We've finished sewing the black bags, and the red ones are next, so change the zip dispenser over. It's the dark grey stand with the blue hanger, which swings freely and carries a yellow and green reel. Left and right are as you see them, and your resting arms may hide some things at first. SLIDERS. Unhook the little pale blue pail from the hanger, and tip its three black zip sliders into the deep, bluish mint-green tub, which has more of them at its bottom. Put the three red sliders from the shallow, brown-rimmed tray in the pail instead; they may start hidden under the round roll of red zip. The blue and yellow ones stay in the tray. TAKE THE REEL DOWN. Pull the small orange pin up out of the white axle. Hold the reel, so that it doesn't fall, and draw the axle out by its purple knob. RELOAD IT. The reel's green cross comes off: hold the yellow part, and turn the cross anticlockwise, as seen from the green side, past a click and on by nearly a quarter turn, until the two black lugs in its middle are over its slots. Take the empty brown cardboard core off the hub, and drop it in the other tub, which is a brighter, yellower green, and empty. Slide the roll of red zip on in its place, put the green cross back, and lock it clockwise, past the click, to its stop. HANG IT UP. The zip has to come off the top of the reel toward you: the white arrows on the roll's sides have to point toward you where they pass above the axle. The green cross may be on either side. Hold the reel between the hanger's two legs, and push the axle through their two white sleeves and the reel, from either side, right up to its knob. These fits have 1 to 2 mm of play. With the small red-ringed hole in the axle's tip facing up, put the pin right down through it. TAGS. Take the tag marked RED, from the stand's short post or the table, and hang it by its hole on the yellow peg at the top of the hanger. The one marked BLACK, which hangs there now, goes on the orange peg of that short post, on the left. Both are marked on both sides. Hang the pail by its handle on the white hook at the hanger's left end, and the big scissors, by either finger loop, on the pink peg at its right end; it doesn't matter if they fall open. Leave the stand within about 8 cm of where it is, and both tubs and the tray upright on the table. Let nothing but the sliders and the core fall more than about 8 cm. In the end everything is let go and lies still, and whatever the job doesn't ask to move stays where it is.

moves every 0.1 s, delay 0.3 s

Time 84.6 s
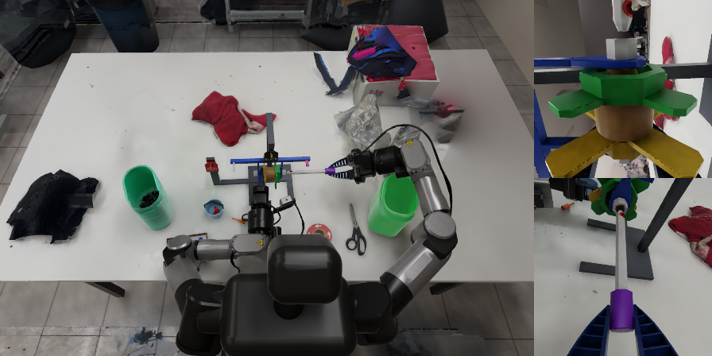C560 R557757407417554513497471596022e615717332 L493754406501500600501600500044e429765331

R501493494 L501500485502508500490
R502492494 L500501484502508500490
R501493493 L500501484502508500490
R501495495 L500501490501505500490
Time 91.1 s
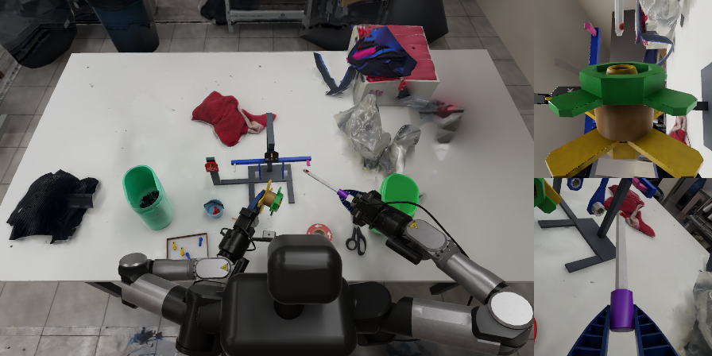C560 R564750382444541572556455570022e629692276 L496751382548486586507599512044e399749311

R483539535488515512490e500530556
R481543528487514511490e495533552
R480546519486513509490e492534546
R480545512486512507490e489532540
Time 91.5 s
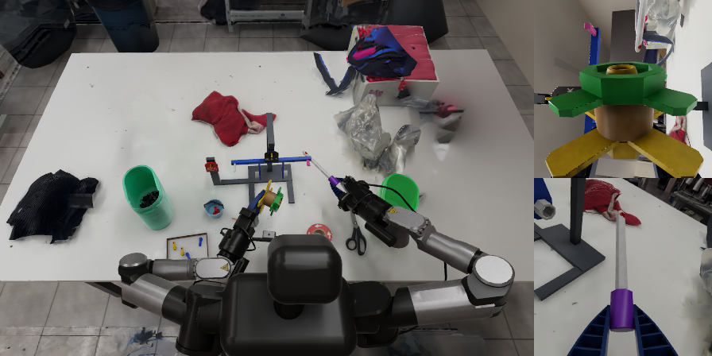C560 R559760399452541578576475560022e631701297 L496751382548486586507599512044e399749311

R481540505487510506490e489528532
R485531501490507504490e490522522
R491519500494504502490e494514512
R496508500e497506505
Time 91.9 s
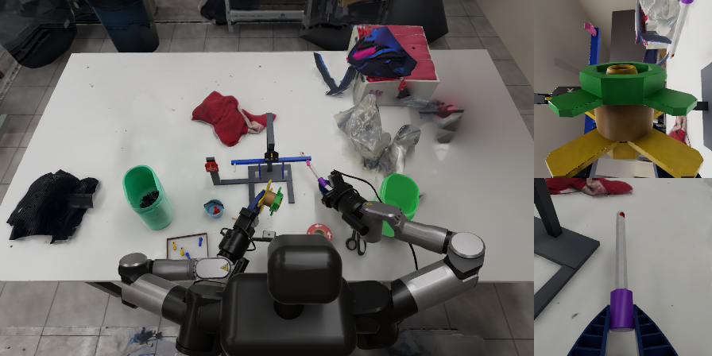C560 R552778406462552577588495547022e628713314 L496751382548486586507599512044e399749311

hold
hold
hold
hold
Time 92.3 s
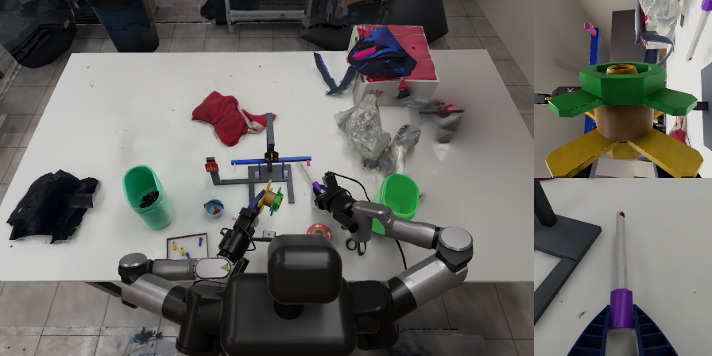C560 R548785406464557574590500543022e625718319 L496751382548486586507599512044e399749311

R501505500
R501511500
R501515499
R500515498
R500510498500500501521
R500504499500500501521
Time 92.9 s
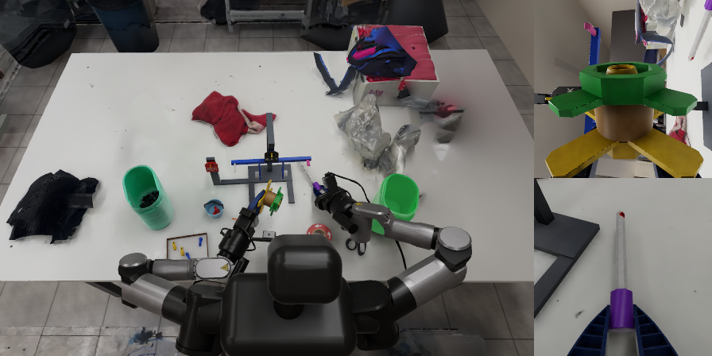C560 R549787406465556575590500543022e625719319 L496751382548486586507599512044e399749311

R500501500500500500518
hold
hold
hold
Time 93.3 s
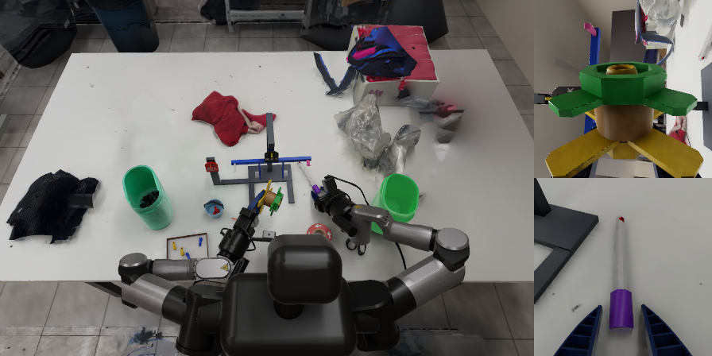C560 R549790406464556575590500543040e625722319 L496751382548486586507599512044e399749311

hold
R502495497
R503490494
R504479490500500500539
R505472487500500500539
R504474491501499500526
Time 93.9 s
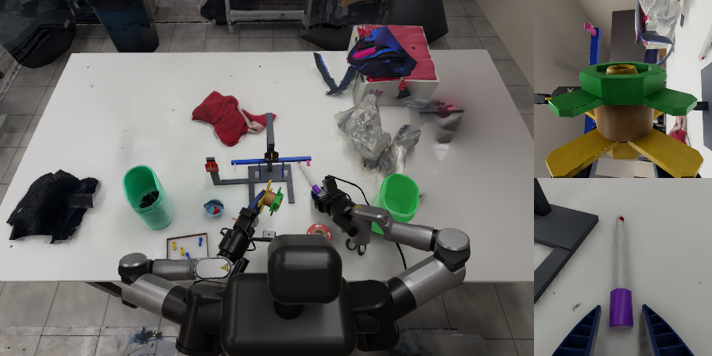C560 R549789405464556575590500543042e626720319 L496751382548486586507599512044e399749311

R503481494501499500506
R501490497
R500496499
hold
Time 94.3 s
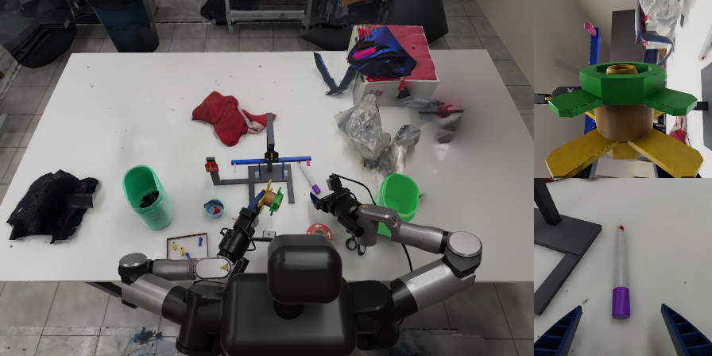C560 R551781401464557574590501543080e628714314 L496751382548486586507599512044e399749311

hold
L501500500500501499490e499499499
L503501501499503498490e498498499
L506503501496506497490e497495498
L508503502494508495490e495492497
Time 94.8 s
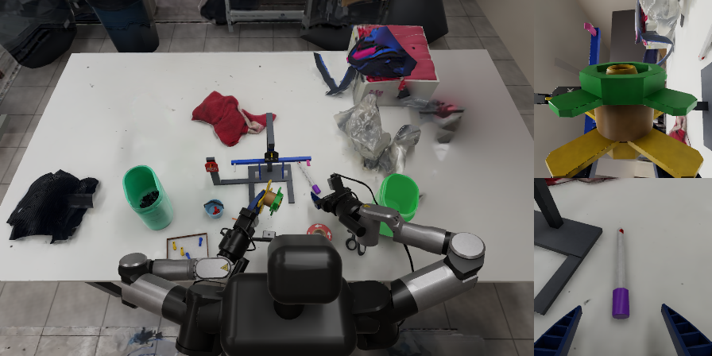C560 R552779401464556574590501543080e628712313 L496751382548486586508599512044e399749311

L509503502492510494490e494491496
L510505501489512494490e493489495
L509506500487513493490e493486495
L508507499485513493490e493485495
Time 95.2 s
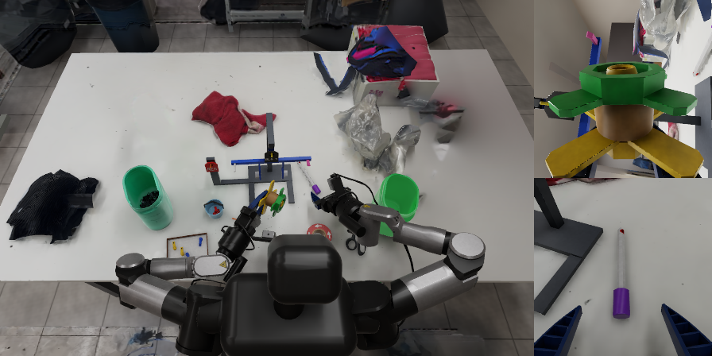C560 R551779401464556574590501543080e628712313 L499752382556488582515599504044e397747310

L506508498483514494490e493484494
L504508496480513494490e493483493
L500509495478512495490e493482493
L499508491477512496490e494482493
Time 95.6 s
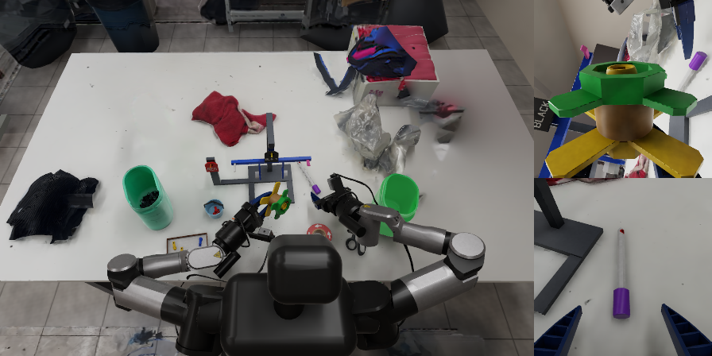C560 R551779401464556574590501543080e628712313 L504755381571497571524595480044e395741308

L495508490477510498490e494482493
L494507489477508498490e495483493
L492505488477507499490e496483494
L491504487478506500490e497484494
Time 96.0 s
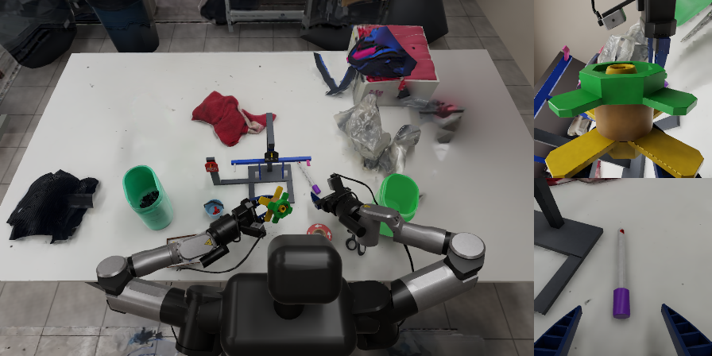C560 R551779401464556574590501543080e628712313 L504759377583512554524580446044e392734305

L490502488480505501490e497485495
L491502489482504501490e498488496
L491501491486502501490e499490496
L493500493490501501490e499492497
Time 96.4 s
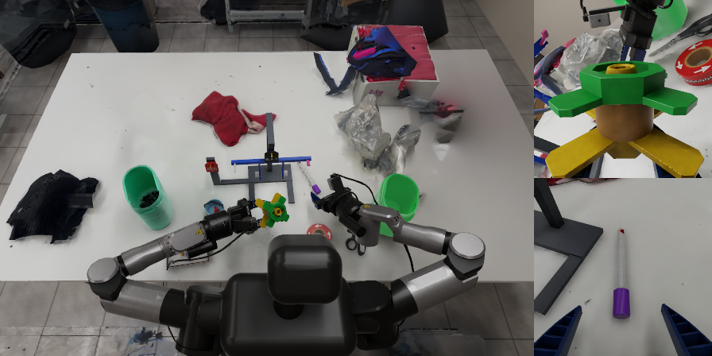C560 R551779401464556574590501543080e628712313 L502761371588526539518557420044e390728302

L496500496494501501490e499495498
L498500499e500499500
hold
hold
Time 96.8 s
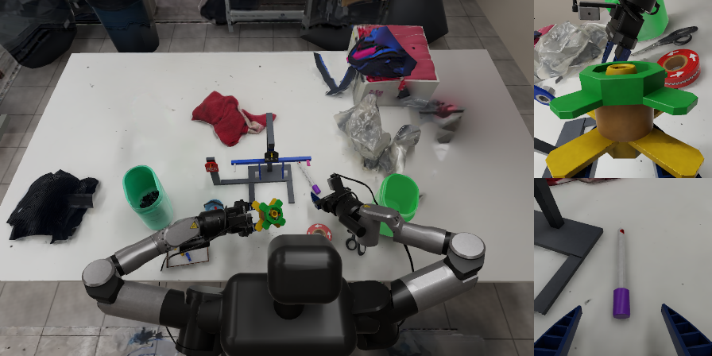C560 R551779401464556574590501543080e628712313 L499762367589534530515542410044e390724301

hold
hold
R495495495497502502500
R490491490494504504500
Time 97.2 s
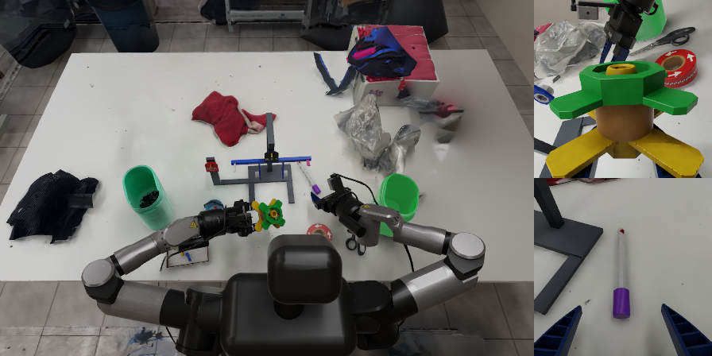C560 R551779401464556574590501543080e628712313 L499762367589534529514541410044e390724301

R481482486492506506500
R477478482489507508500
R472474480489507509500
R474473481489507509500
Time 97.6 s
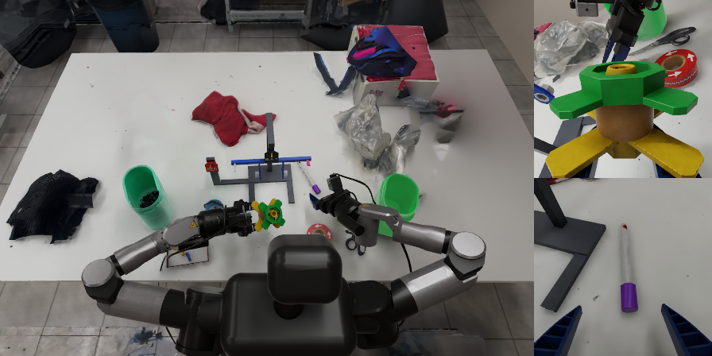C560 R549778397465560572592507538080e627711314 L499762367589534530514541410044e390724301

R473474480489507510500
R474474481489508510500
R473475479488507509500
R473475480488507509500
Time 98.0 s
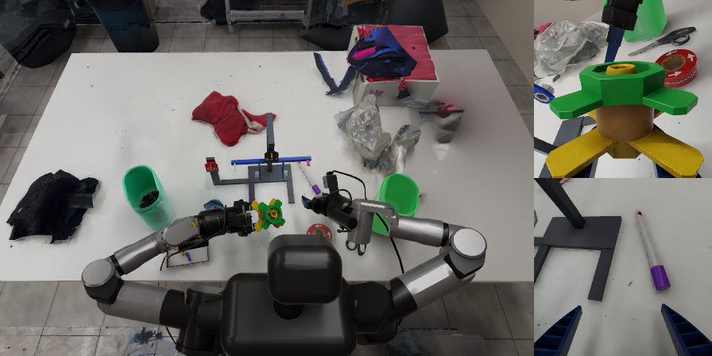C560 R540770388465569564594525523080e624706318 L499762367589534530514541410044e390724301

R474474482489507509500
R475475481489507509500
R475475480489508509500
R475475480488508509500
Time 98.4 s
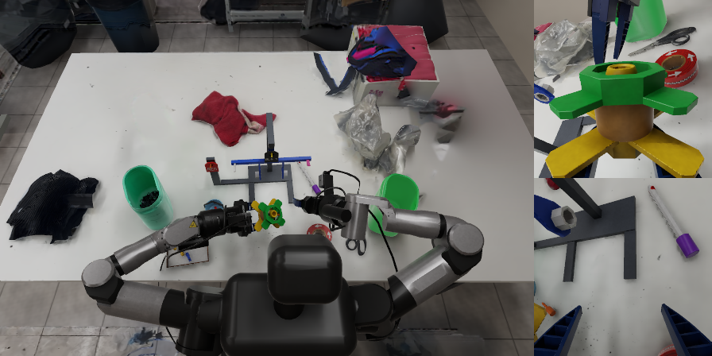C560 R531761378463576554591541505080e620703322 L499762367589534530514540410044e390724301

R474475480488507510500
R475476481488508510500
R475477480488508509500
R475476479488507509500
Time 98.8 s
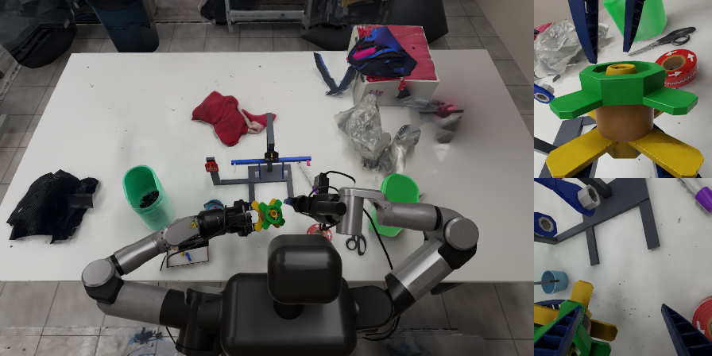C560 R521753369459580543585551486080e615699327 L499762367589534530514540410044e390724301

R479480483491506508500
R485484488493505506500
R492492493496502503500
R497496499
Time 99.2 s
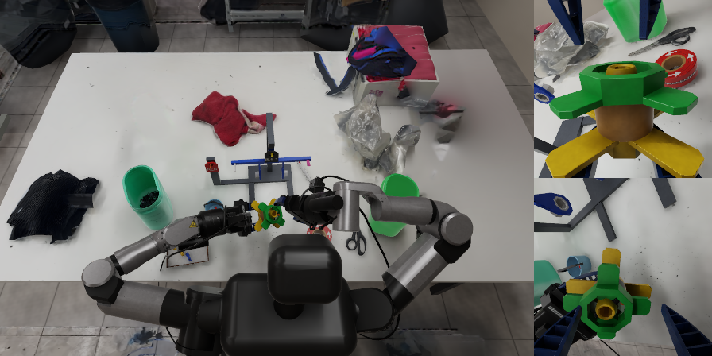C560 R512744361453582534575557466080e611696330 L499762367589534530514540410044e390724301

hold
hold
hold
hold
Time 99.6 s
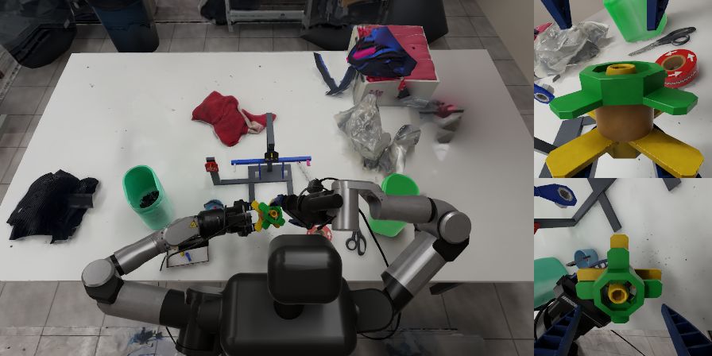C560 R509741358451581531571558461080e609695331 L499762367589534530514540410044e390724301

R497502501
R495505502
R495508503
R496508502
R497508502
R497507501
R498506501
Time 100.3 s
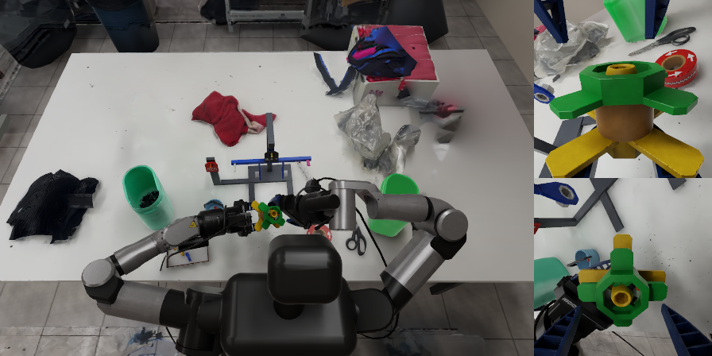C560 R507743359451581531571558461080e608696332 L499762367589534530514540410044e390724301

R498505501
R498505501
R497506501
R498506501
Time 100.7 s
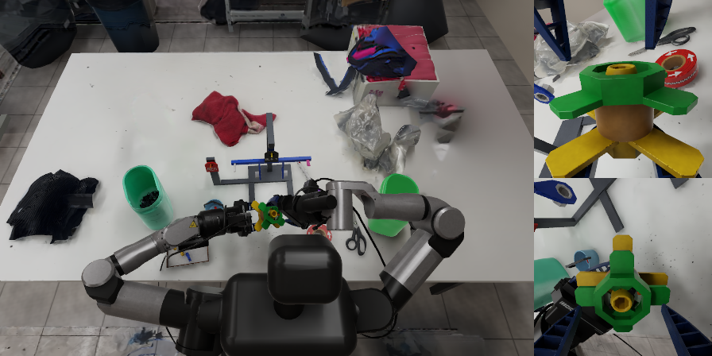C560 R506745360451581531571558461080e607696333 L499762367589534530514540410044e390724301

R498505501
R498505501
R498505502
R498505502
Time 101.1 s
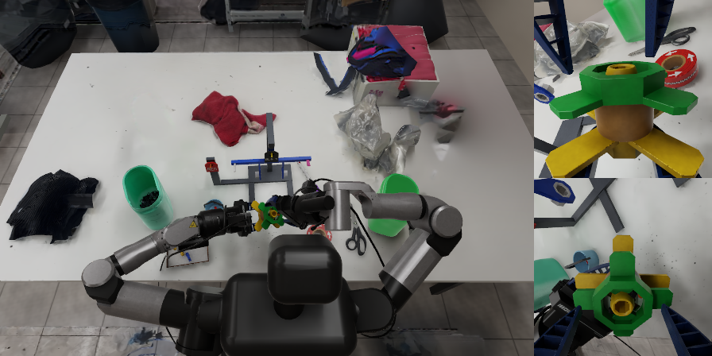C560 R505746360451581531571558461080e606697334 L499762367589534530514540410044e390724301

R498505502
R498505501
R498505501
R498505501
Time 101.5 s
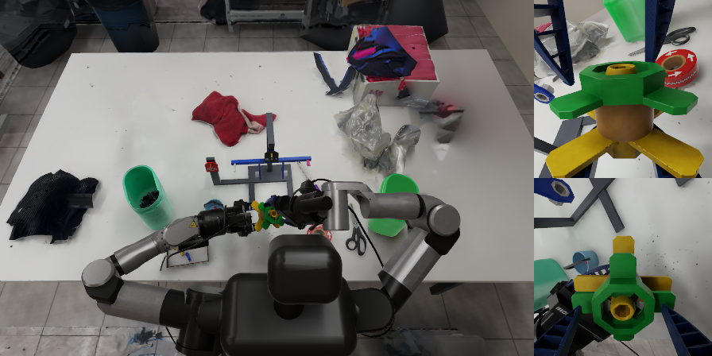C560 R504747361451581531571558461080e605697335 L499762367589534530514540410044e390724301

R499504501500500500465
R500502501500500500465
R501502500499500500478
R500501500500500500484
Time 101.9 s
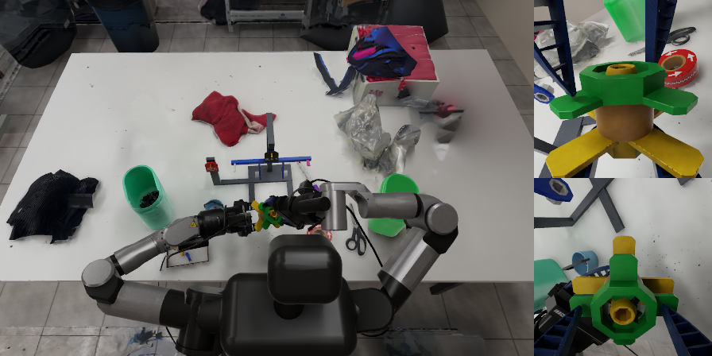C560 R503748361451581531571558461074e605698336 L499762367589534530514540410044e390724301

R500501500500500500485
R501500500500500500485
hold
hold
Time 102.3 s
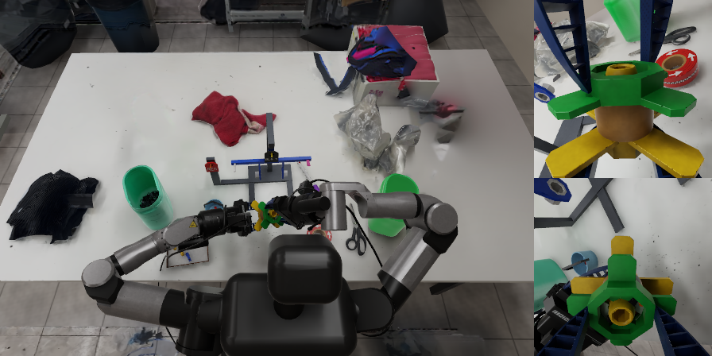C560 R503749361451581531571558461062e605698336 L499762367589534530515541410044e390724301

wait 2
R500500500504493497490
R500500500508486494490
R500500500513478491490
R499500501517472489490
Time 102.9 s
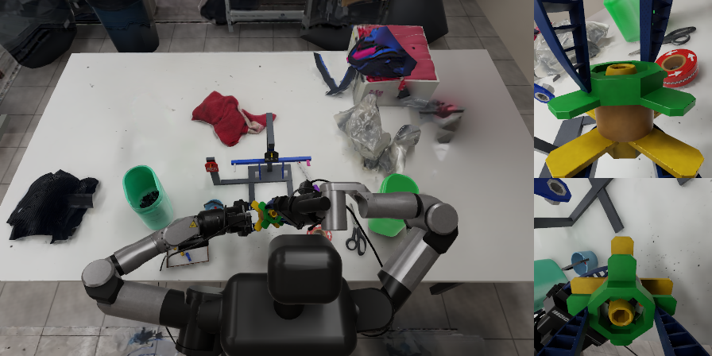C560 R503749361451581531573558464061e605698336 L499762367589534530514541410044e390724301

R499500501517471489490
R499500500517471489490
R500499500517471488490
R499499501518471488490
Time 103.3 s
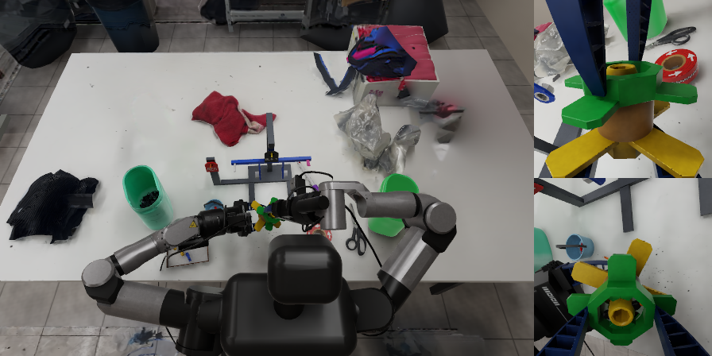C560 R504749361451581531586551503061e604698336 L499762367589534530515540410044e390724301

R499499501518471489490
R499499500518470489490
R499499500514476491490
R499499500511482493490
